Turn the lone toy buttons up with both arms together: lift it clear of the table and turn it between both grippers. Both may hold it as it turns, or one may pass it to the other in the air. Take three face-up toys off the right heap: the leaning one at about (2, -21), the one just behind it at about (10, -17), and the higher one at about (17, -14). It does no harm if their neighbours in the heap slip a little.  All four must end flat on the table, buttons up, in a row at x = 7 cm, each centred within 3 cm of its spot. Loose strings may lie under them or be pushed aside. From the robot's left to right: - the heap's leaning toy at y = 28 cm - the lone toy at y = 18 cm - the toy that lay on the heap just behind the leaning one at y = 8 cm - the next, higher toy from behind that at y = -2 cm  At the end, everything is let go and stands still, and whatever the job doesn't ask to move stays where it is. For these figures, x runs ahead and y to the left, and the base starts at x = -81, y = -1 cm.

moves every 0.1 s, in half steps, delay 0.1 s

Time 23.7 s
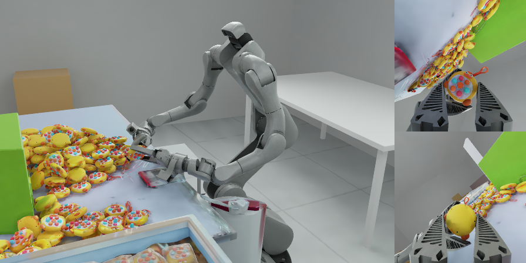C519 R431670655501497400423564498096e502653780 L430671661410496544472428437100e582650638 E500536

L498500499500500500490
L499500497500500500495
L501500498500500500495
L501500498500498500495
L500500500500498500505
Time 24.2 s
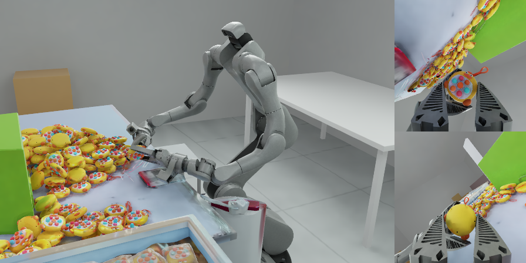C519 R431670655500497400423564498096e502653781 L430671661410496544472428437100e582651638 E500536

R501500498500500500523
R502500501500500500523
R501502526500500500513
R500504551
R497504587504500501500
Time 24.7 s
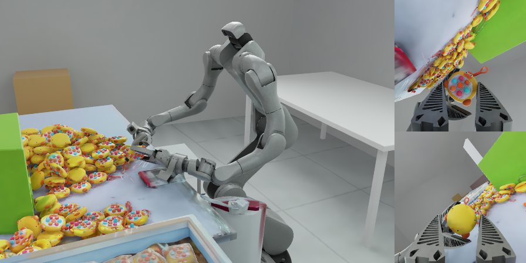C519 R431671660500497400423564498117e503652785 L430671661410497544472428437100e582650638 E500536

R497506613507500505500
R497510623521502512500 L503498497485508505500
R497510623533506519500 L505498498469514509500
R501510625539506521500 L507498492446522518500
R506514622540504520500 L511498494433530523500
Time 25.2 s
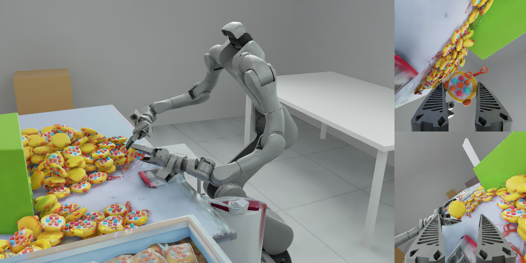C519 R427669691495515401415551512117e508643806 L432671661415501552472414457100e578648631 E500536

R507516621538504517500 L507500481429534524500
R507516621538504517500 L504504474427534523500
R509518621538504517500 L495514462429532524500
R509520621538504517500e551446550 L489522455429532524500e446434413
R509520621538506517500e556454539 L488522453430534525500e455416405
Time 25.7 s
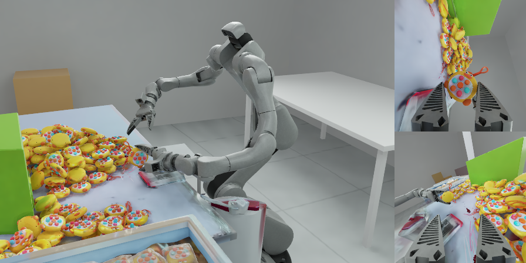C519 R423669723483545412408525531117e517627825 L433677655431525567489404525100e567638613 E500536

R510516619537506516500 L489524440426532525500
R512516608533504515500 L486518443426532525500
R508514595529504513500 L485520449426532525500
R507512565519504507500 L486520447427532528500e484424453
R508510540512502502500 L487522450427532528500e489432462
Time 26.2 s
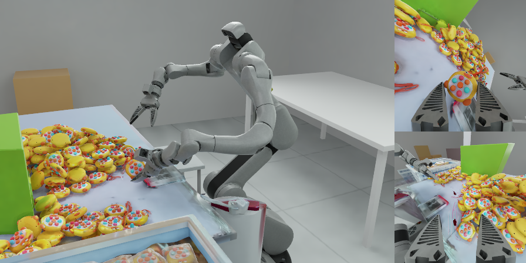C519 R423671749471563428408502539117e527619831 L431686643442555560524441577100e559622598 E500536

R505506519506502502500 L488528448426532525500
R504504506 L488532459429532524500
L490542475448524518500
L494554487465516512500
L497544492477510508500
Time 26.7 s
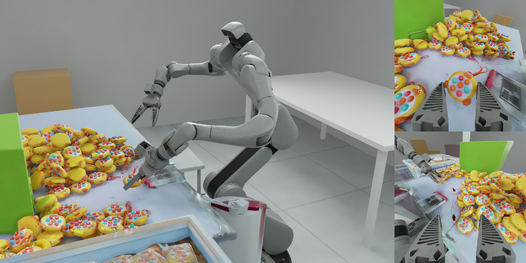C519 R423671751470564429408500539117e530618832 L429699635442572538551495586100e557613593 E500536

L497526497487506506500
L499514497493502502500
L501506498
L500502496
L500502496
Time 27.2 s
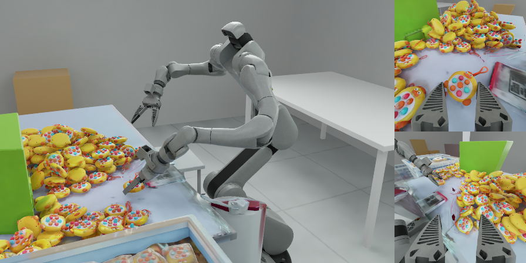C519 R423671751470564430408500539117e530618832 L428701635442572537553499585100e557614594 E500536

L500502496
L500502496
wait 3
L501516496
L505530493500498500500
L503532493
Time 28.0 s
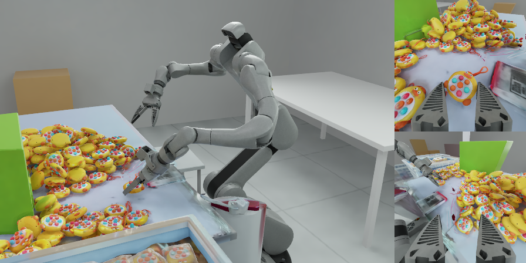C519 R423671751470564430408500540117e530618832 L428703634441573536552500585100e557614594 E500536

L504532495
L503520497
L503512499
L503508499500498500514
L503508499500498500514
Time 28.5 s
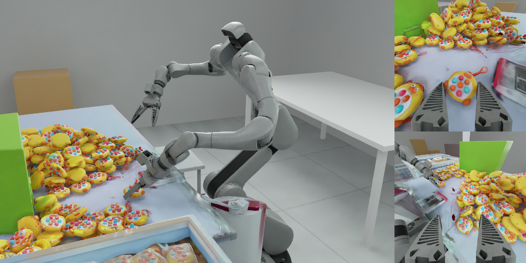C519 R423671751470564430408500540117e530618832 L429707634441573535552501586103e557615594 E500536

L502504501501500498509
hold
hold
L503504497
L503504497
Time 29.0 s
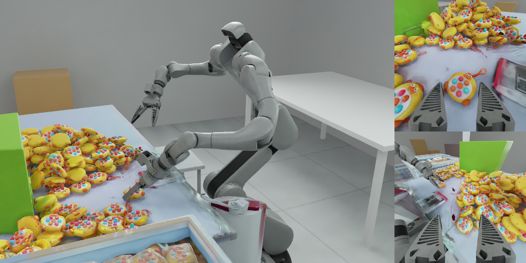C519 R423671751470564430408500540117e530618832 L429708634441573535552500586112e558615594 E500536

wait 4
L512486492
L525470486
L532436495
L538416502501500498500
L503410531498498495500
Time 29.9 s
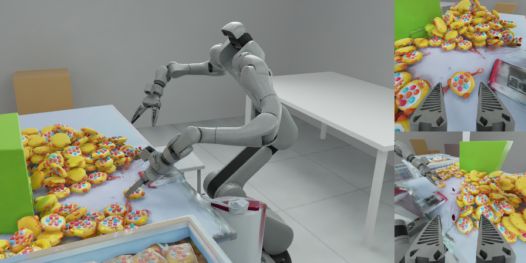C519 R423671751470564430408500539117e530618832 L434695631442574534550499587112e557611593 E500536

L471416564497496490500
L440400584498496493500
L432394587497498497500
L426404596497498497500
L425418604500498496500
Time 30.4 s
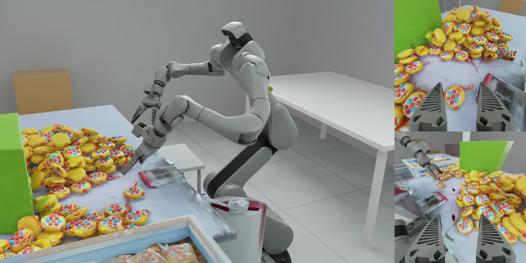C519 R423671751470564429408500539117e530618832 L425679649448580531546496588112e541610595 E500536

L415426587495496496500
L407430586494494498500e359430537
L404434593496494499495
L406438599496494499495
L419458608498496495495e384436584
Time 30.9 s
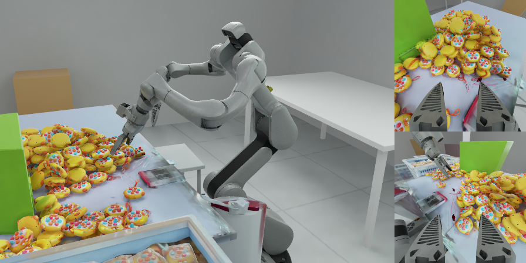C519 R423671751470564429408500539117e530618832 L406667672452584525541496591107e509599606 E500536

L422464611498498493500e396420591
L418482590
L428510586500498500500
L446536571e453462576
L455538560501498498500e463462567
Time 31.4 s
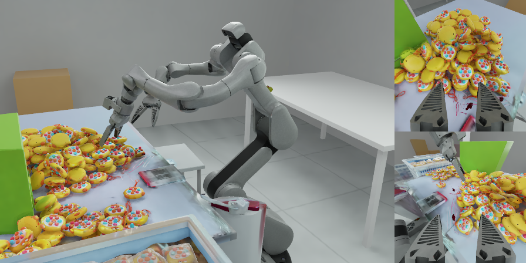C519 R423671751470564429408500539117e530618832 L391672694457587523540496591105e490588626 E500536

L460516532
L475508527
L488502515
L495496509
L497494503
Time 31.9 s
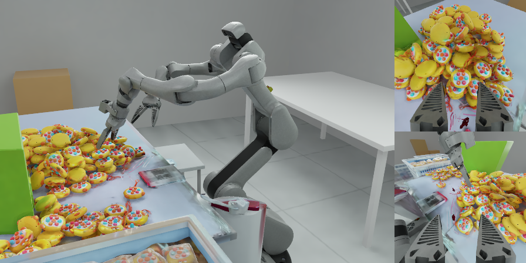C519 R423671751470564429408500539117e530618832 L386675699456587522539496592105e485584635 E500536

L495496502
L495496502
L497496503
hold
Le498490499
L492512505
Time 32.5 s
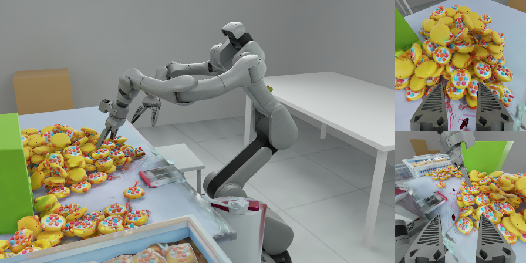C519 R423671751470564429408500539117e530618832 L385676699456587522539496592105e485584637 E500536

L484522509500502500500
L477546515
L470558521498502499500
L478546519
L483528517
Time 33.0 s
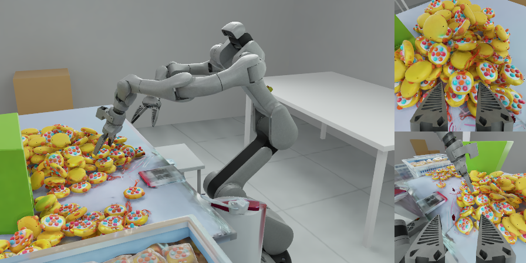C519 R423671751470564429408500539117e530618832 L380686702457587522540496592105e483582646 E500536

L486524509
L488522508
L492514505
L494508504
L497504501500500500495
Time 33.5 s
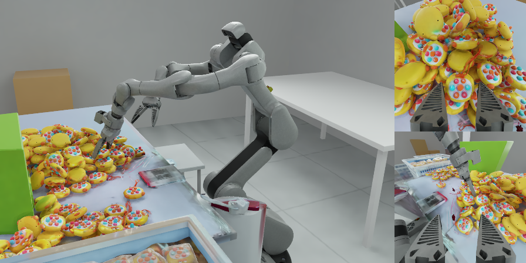C519 R423671751470564429408500539117e530618832 L378691704457587522540496592105e482582654 E500536

L498502499500500500495
L499502497499500502490
L499500497499500502490
L501502503500502500490
L502502505501502498490
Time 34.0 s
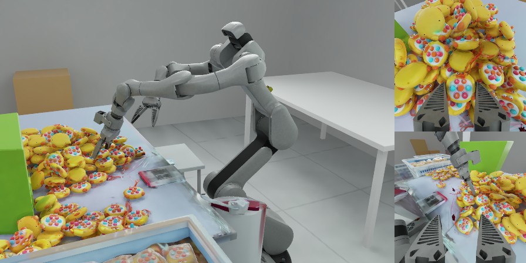C519 R423671751470564429408500539117e530618832 L377691704456587523540497591090e482582655 E500536

L500502500500500500495
L501502498500500500490e500504494
L502502501500500500495
L504502501500500500495
L502500501500500500495
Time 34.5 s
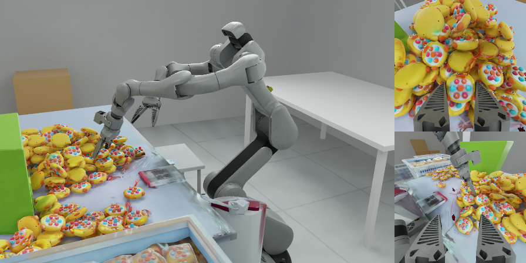C519 R423671751470564429408500539117e530618832 L377691704456587522540497591089e482582655 E500536

L502500501501500498505
hold
hold
L496500494
L496500494
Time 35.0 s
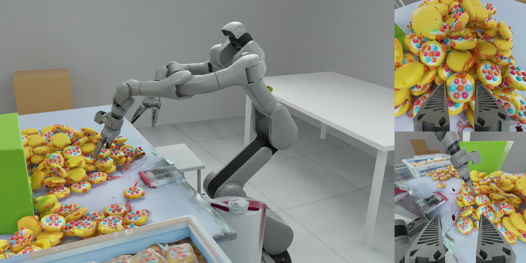C519 R423671751470564429408500539117e530618832 L378691704457587523541496591089e482582656 E500536

L498500495
L497498497
L499498497
hold
hold
hold
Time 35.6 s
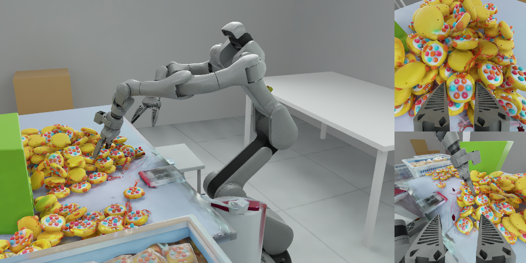C519 R423671751470564429408500539117e530618832 L377691704457587522540496591089e482582654 E500536

hold
L508482495
L519464490
L551458468501506503500
L577460451500512504500
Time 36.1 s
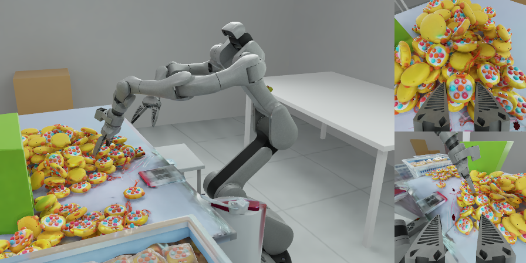C519 R423671751470564429408500539117e530618832 L381684702456587523542497591089e486584642 E500536

L604490425500520506500
L616518416502526507500
L610548420502524505500
L596562430502520505500
L563572458501510503500
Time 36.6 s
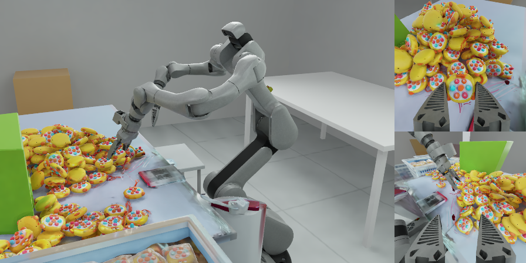C519 R423671751470564430408500539117e530618832 L405688684455583532559501580089e500592611 E500536

L536576480
L522558500
L516536504
L507518505
L505510504
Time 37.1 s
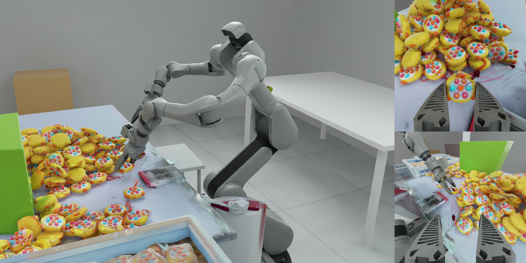C519 R423671751470564429408500539117e530618832 L410699681455583532560501580089e507597606 E500536

L504506501
L504504501
L504506501
L504504501
hold
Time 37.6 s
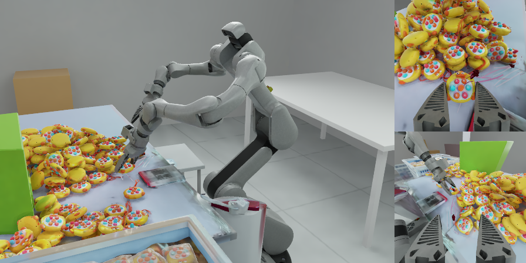C519 R423671751470564429408500539117e530618832 L411700681455583533560501580089e507597606 E500536

hold
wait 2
L499514502
L501530503503500499500
L500530504
L500522504
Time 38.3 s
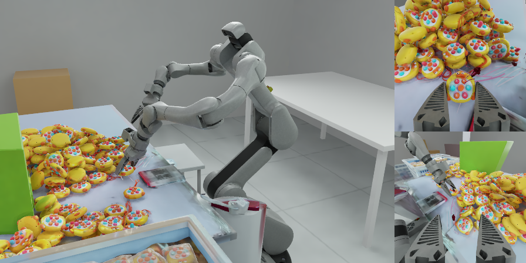C519 R423671751470564429408500539117e530618832 L411704681456583534560499580089e507598606 E500536

L499512504
L499508504
L499502504500502500514
L501500503500502500514
L499498502500500500509
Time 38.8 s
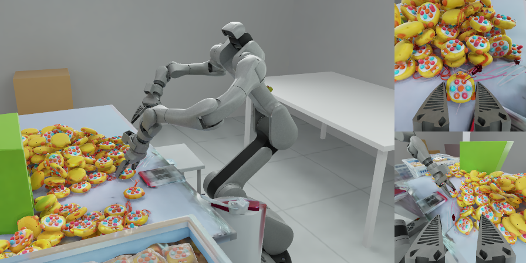C519 R423671751470564429408500539117e530618832 L411706681457583534560499580100e507599607 E500536

L497496501
L498496499
L498498499
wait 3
L507480492
L518462486
L523428490497506501500
L526404493494510500500
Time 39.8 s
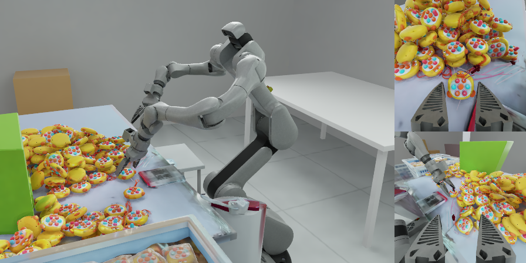C519 R423671751470564429408500539117e530618832 L414699680457584534561499579101e506594606 E500536

L496392526487524499500
L471394557482536497500
L451398582479542498505
L442404589478542500505
L440442594481538499506
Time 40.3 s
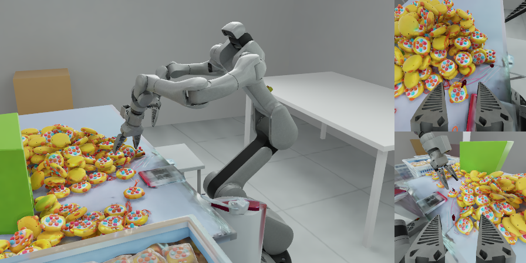C519 R423671751470564429408500539117e530618832 L409675693470590532581507558105e495577618 E500536

L436476597483534500500
L451518582489524500500
L464542565495512502500
L481544538497506501500
L494534526
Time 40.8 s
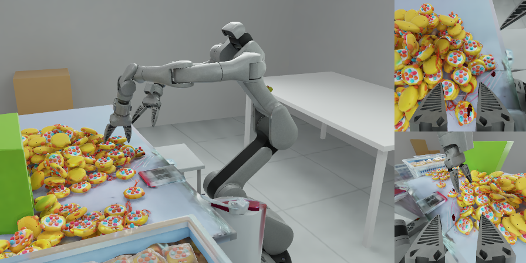C519 R423671751470564429408500539117e530618832 L397679710475592528590512542108e483568644 E500536

L498518510
L503510503
L504508500
L503508499
L503506499
L503506499
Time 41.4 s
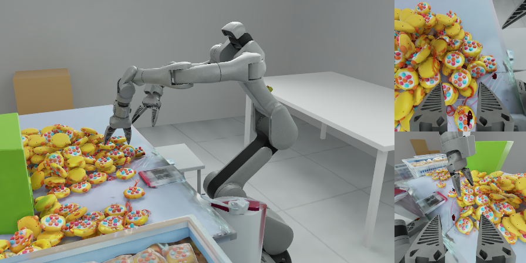C519 R423671751470564429408500539117e530618832 L396681711475592529590512542108e482570647 E500536

L503504499
hold
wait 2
L495516502
L489532506501498498500
L487552516
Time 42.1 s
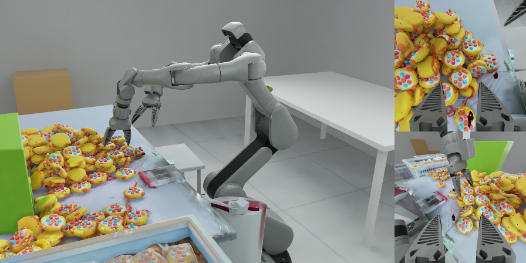C519 R423671751470564429408500539117e530618832 L395684711475593528590511542108e482572650 E500536

L483566521500498500500
L489556522
L496540520
L497528514
L496524511
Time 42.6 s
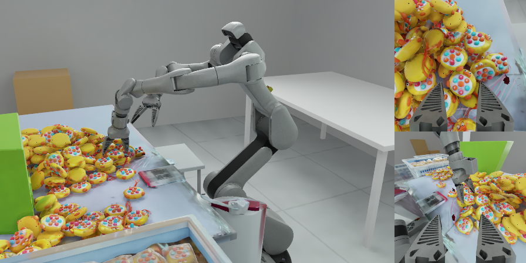C519 R423671751470564429408500539117e530618832 L392696714475593528590511543108e482579660 E500536

L497516507
L500510506
L499506504500500500495
L499502502500500500495
L501500503500500500490
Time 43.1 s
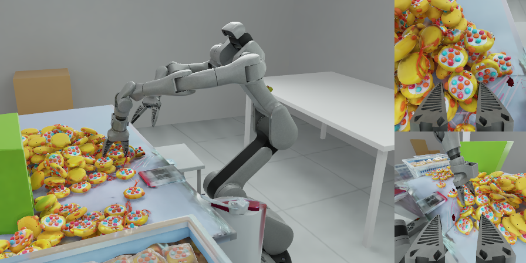C519 R423671751470564429408500539117e530618832 L392699715475593528590511543101e482581664 E500536

L501500503500500500490
L501500503500500500490
L499500502500500500490
L499500502500500500495
L500500500500500500495
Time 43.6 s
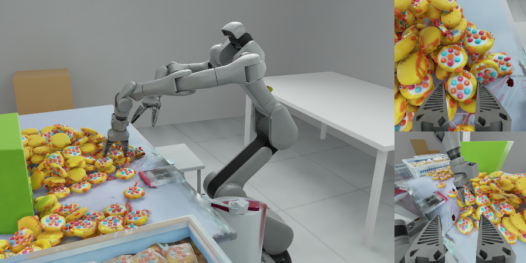C519 R423671751470564429408500539117e530618832 L392699716475593528590511543097e482581664 E500536

L501500498500500500495
L500500500500500500505
hold
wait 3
L508482490
L517466483
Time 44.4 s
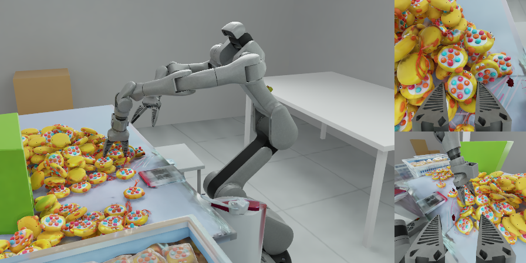C519 R423671751470564429408500539117e530618832 L393698715475593528590511543097e482580659 E500536

L527440463
L535422449
L543438412504486500500
L549460386509476499500
L554486362510470497500
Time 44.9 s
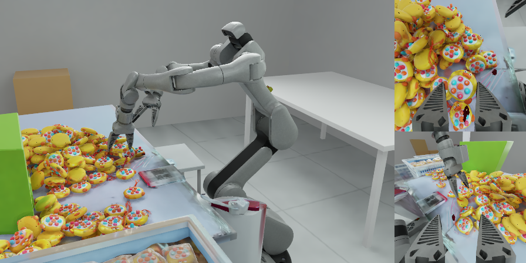C519 R423671751470564430408500539117e530618832 L403684700473592529586509550097e487575633 E500536

L556500361510468497500e580544355
L558508362512468496500e594548369
L569518361513468494500
L559532375510472495500
L550550388508476497500
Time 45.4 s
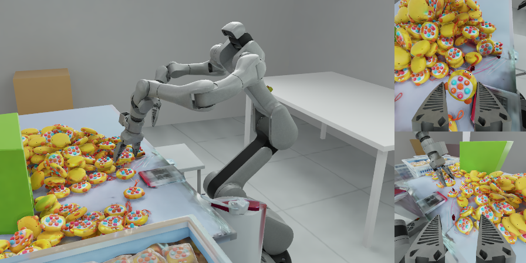C519 R423671751470564430408500539117e530618832 L416686667467589530570502571097e506582604 E500536

L532564433505486498500
L517570466
L509554488
L504534491
L500516494
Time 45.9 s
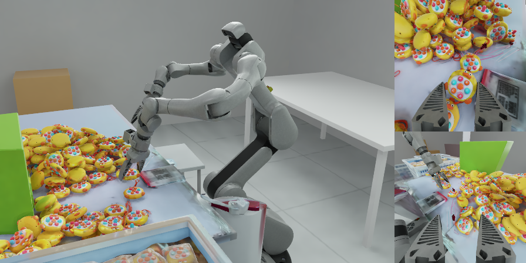C519 R423671751470564429408500539117e530618832 L421699658466589530566500575097e514587598 E500536

L500506496
L498502495
L498502495
L500500496
L500500496
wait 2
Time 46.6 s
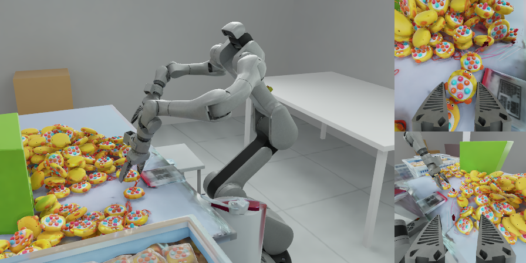C519 R423671751470564429408500539117e530618832 L421700657466589530566499576097e515588598 E500536

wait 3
L501516498
L501530496501500503500
L504532500
L504526501
L502516501
L500508504
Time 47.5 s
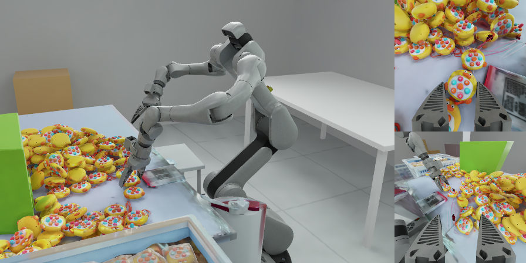C519 R423671751470564429408500539117e530618832 L421706656465589530565500576097e515590598 E500536

L500502504500500500514
L500500504500500500514
L501500503500500500509
hold
hold
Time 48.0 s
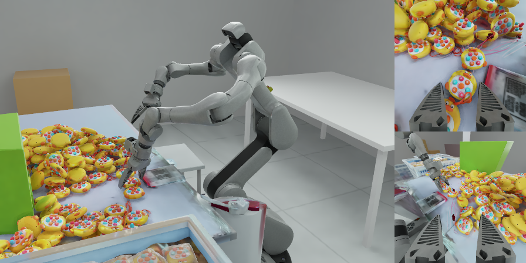C519 R423671751470564429408500539117e530618832 L421706657465589531565500576109e515591598 E500536

hold
hold
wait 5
L508480497
L515460489
L511428498504506506500
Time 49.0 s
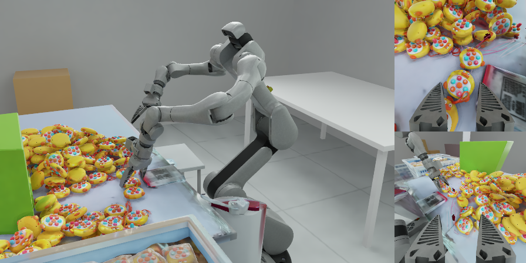C519 R423671751470564429408500539117e530618832 L424703657466589531566499575109e517590596 E500536

L511406515511512511500
L495422567521522519500
L476446606529528524500
L477466626529530524500e501548509
L477474624528528522500e489558517
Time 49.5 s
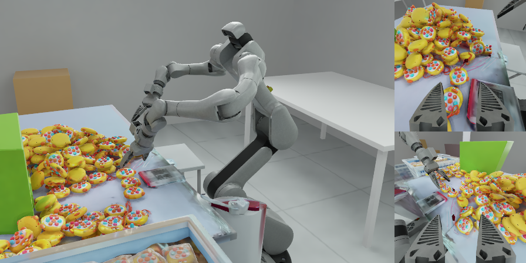C519 R423671751470564429408500539117e530618832 L421685676460574554580499561109e521589594 E500536

L483486631529530520500
L478486629528530522500
L476508617520520514500
L478532607512512509500
L480542591507508505500e460562558
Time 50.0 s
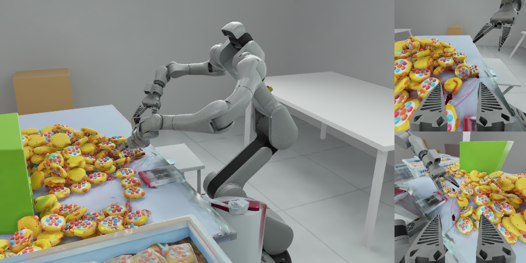C519 R423671751470564429408500539117e530618832 L416685707464556575590501543109e514602602 E500536

L479546576505506504500e467558558
L492540555
L496526533
L494514510
L496510499
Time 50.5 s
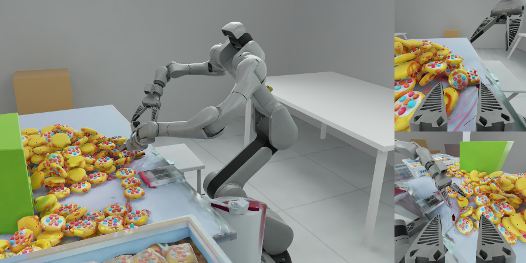C519 R423671751470564429408500539117e530618832 L413691720465553578592501540109e508610612 E500536

L497508492
L497508492
L497506492
L497506492
L498504493
L498504495
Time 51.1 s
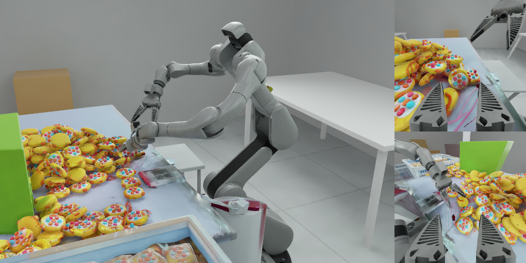C519 R423671751470564429408500539117e530618832 L413692720465553577591501540109e508611612 E500536

L497502497
hold
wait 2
L495508513501502503500
L488518525
L484530545504500501500
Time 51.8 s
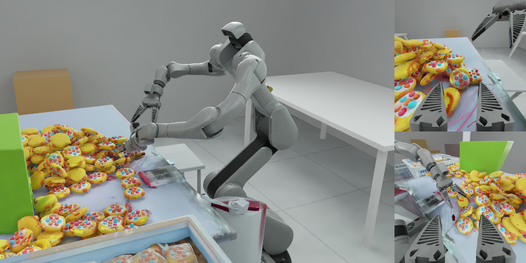C519 R423671751470564429408500539117e530618832 L410694721464553577591503540109e506612615 E500536

L479536558
L484530552
L488518541
L491514529
L493512523
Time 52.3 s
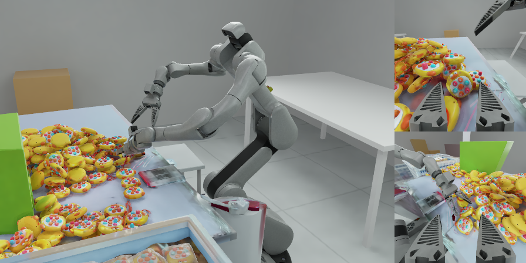C519 R423671751470564429408500539117e530618832 L406700731464552578591503541109e502616624 E500536

L495508517
L498506512
L500504506500502500495
L500502504500502500495
L503500503502500501490
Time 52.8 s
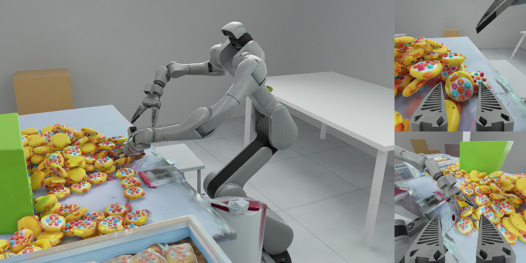C519 R423671751470564429408500539117e530618832 L405702733464552578591503540104e500616628 E500536

L503498503502500501490
L502500501500500500490
L501498503500500500490
L501498503500500500495
L501498503500500500495
